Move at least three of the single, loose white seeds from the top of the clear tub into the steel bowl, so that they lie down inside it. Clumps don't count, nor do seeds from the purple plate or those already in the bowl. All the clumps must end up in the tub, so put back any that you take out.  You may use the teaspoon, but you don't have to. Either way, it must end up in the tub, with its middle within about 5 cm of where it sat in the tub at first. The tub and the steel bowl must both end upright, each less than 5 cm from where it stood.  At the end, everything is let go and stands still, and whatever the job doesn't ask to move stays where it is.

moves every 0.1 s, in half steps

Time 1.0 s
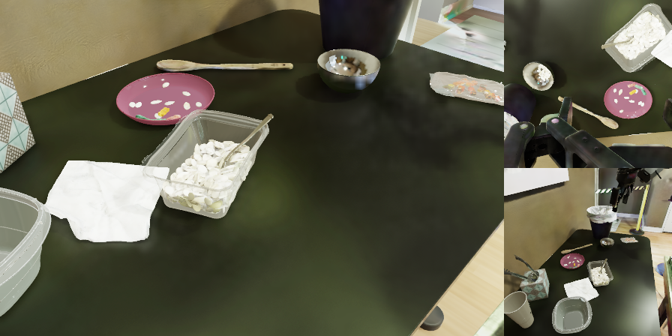C538 R505498370508596527410518461087e583425267

R496520504496502502491
R489540510493506504491
R481566516491508504485
R475586521489508505491
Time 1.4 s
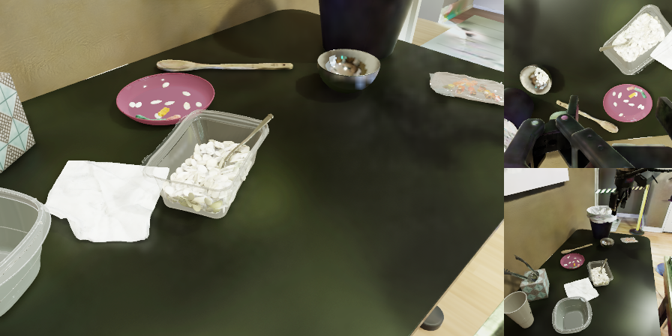C538 R503503371508597525409517462073e581424269

R477584520491508504493
R476586523491508504491
R474586524492508506491
R471590523492508506494
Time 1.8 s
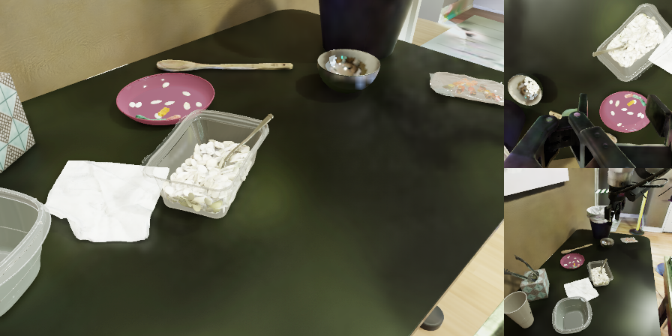C538 R500516374508598520408515463060e576422277

R478570518494508505500
R478572518494508505491
R476574519494508505491
R475584521492508506493
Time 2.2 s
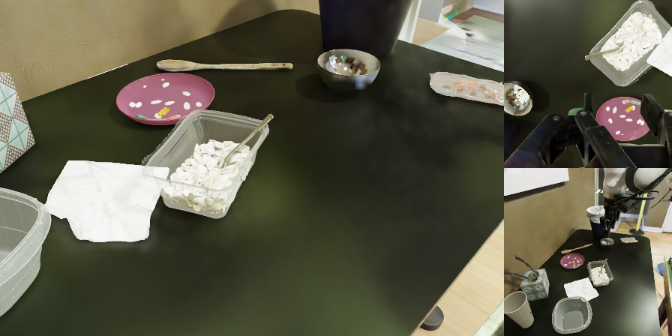C538 R497527377507598517407512465051e571421285

R479568517494506505500
R478574518494506505491
R474576520494508505491
R473584522494508505494
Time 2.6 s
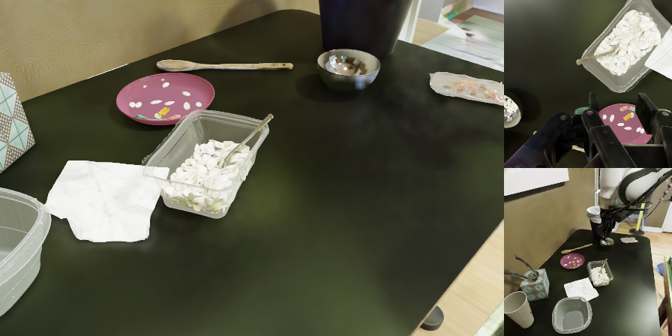C538 R494539379505599514406510467042e565422293

R477568520495508503500
R476570523495506503491
R473572527495506503491
R469580531495508503494
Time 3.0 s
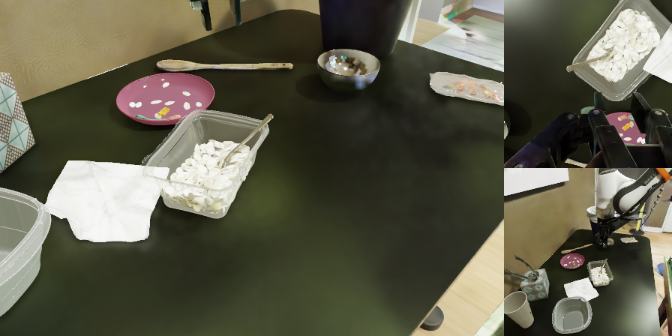C538 R491550381504599510405507469033e560423302

R476566528496506502500
R475572530496506502491
R476576532496506502491
R474584533495506503493
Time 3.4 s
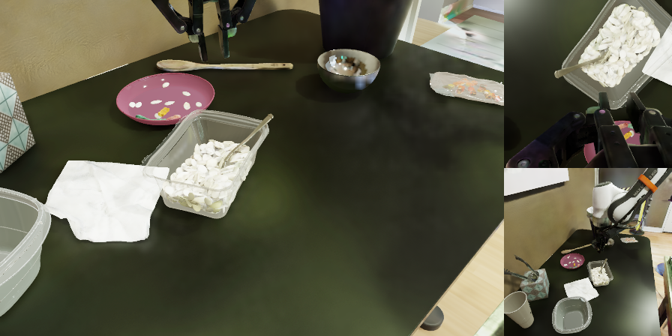C538 R488561383503600507404505472024e555427311

R479568530496506502500
R483574529496506502500
R485576528496506502500
R486576525496506502500
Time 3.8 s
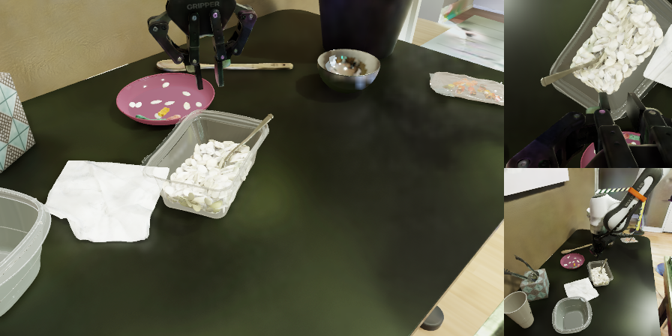C538 R486572385502600504404502474024e550431320

R487566524498506501500
R490558521498506501500
R492548520498506501500
R495540516498504501500
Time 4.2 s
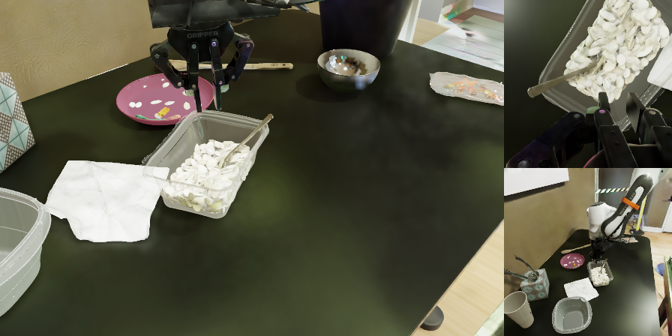C538 R485580385501600501403501476024e546435326

R495532516498504501500
R496526515
R496520515498504501500
R497520513
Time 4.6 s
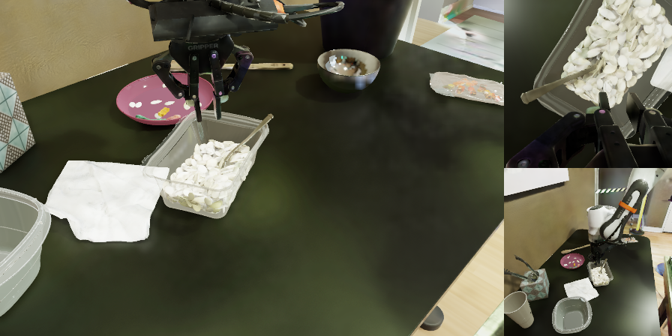C538 R485585386501600500403501477024e545438329

R497520513
R498520510
R498516510
R499510512
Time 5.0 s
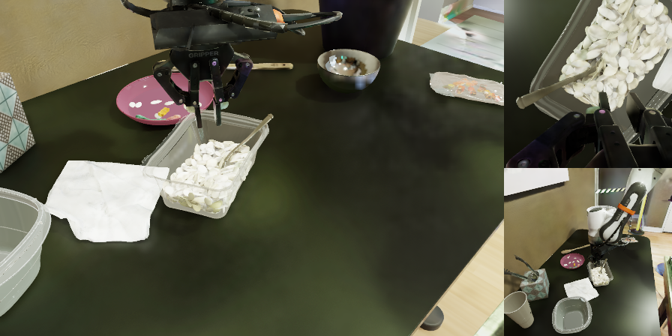C538 R484588386501600499403500477024e544439331

R499504512
R499502512
R499500512
R501500511
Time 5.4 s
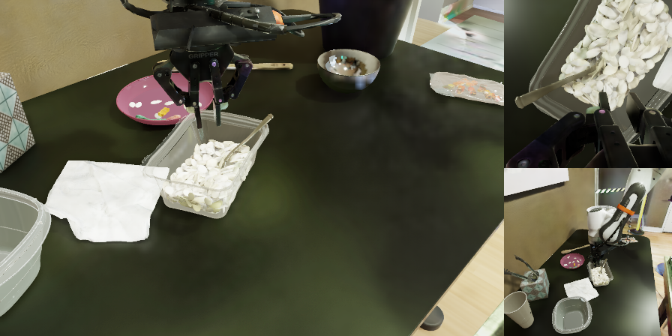C538 R484588387500600499403500477024e544440331

R500502509
R500502504
hold
hold
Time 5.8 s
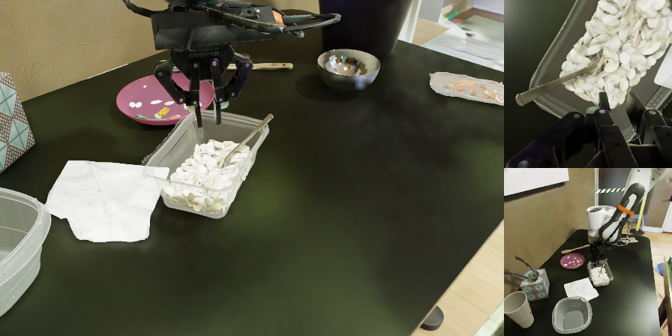C538 R484588388500600499402500478024e544440332

hold
hold
hold
R499510503
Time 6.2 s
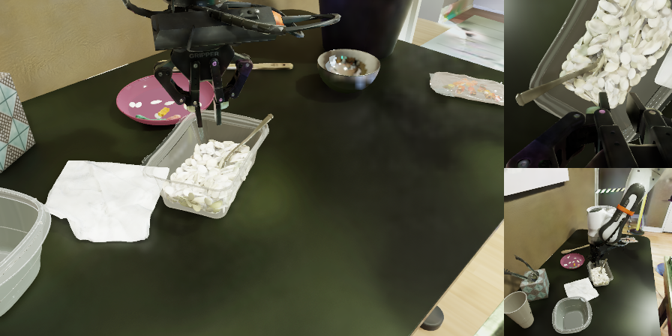C538 R484588388500600499402500478024e543440332

R496522506
R495540507500498500500
R493550508
R493550508
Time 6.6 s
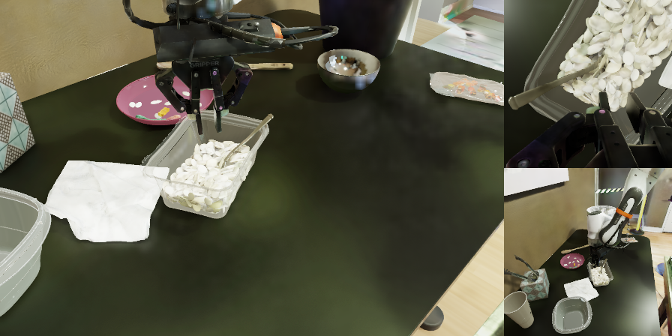C538 R484593388500600500403500477024e542443334

R495544507
R496536504
R497528504
R498518501
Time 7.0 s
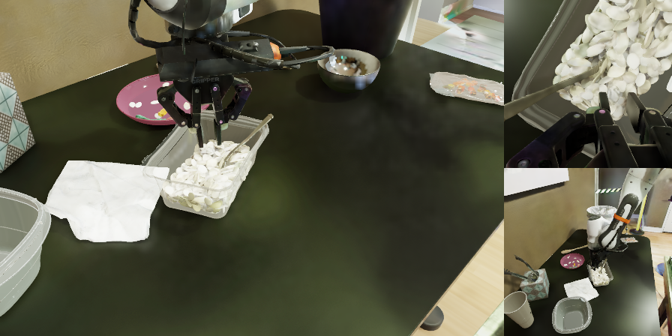C538 R484598389500600499403500477024e540446337

R500514500
R501512497
R503512496
R503510496
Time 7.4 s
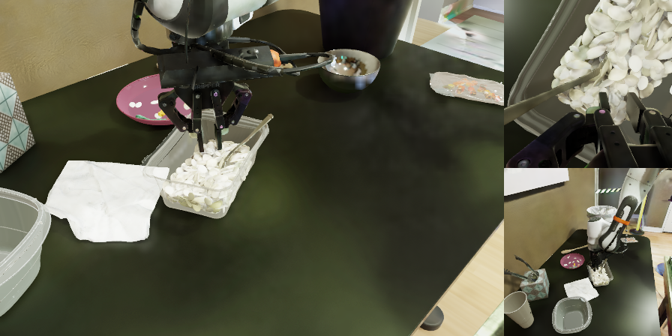C538 R484600389500600499403500477024e539447338

R504510496
R504508496
R504506496
R504506496
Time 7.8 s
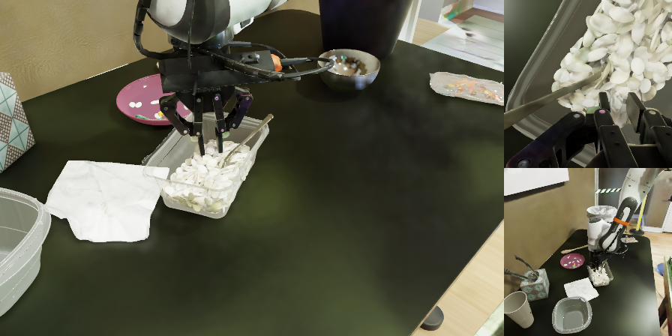C538 R484602388500600499403500477024e539448339

R504504496
R504502496
R504502494
R504502494
R504502494
R504500494
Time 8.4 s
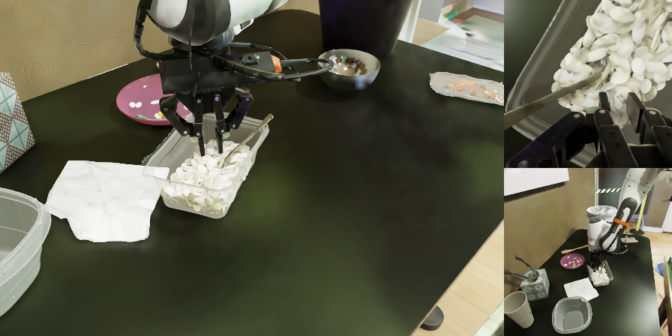C538 R484602388500600500403500477024e538448339

R504500494
R504500494
R504500494
R504500494
R504500494
R504500496
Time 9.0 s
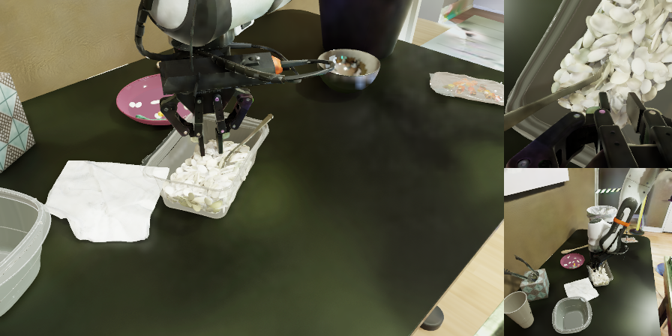C538 R484602388500600500403500477024e538448339

R504500496
R504502496
R503504496
R503504496500500500476
R504504498500500500476
R504504498500500500479
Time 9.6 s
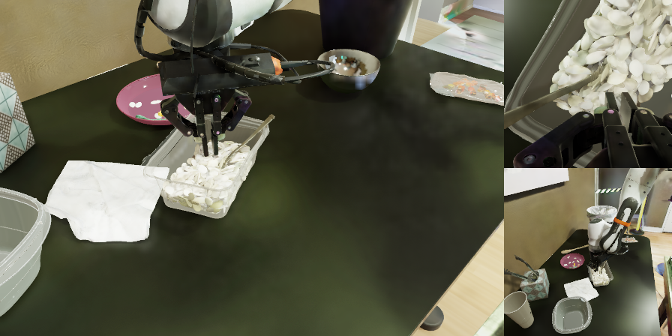C538 R484602388500600500403500477011e538448338

R504504500499500498488
R505504502499500498489
R505504502499500498489
R505504502
R505504502
R505504502
R505504502
R505494502
R505482502
R505454502
R505428502
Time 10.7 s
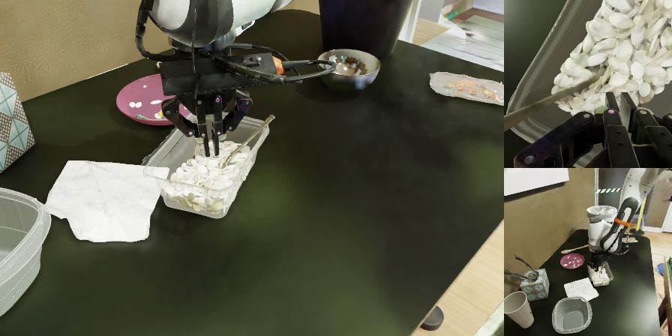C538 R484602387500600500403500477011e538448338

R515392517
R525362532
R540378549504498503490
R553406558505498506490
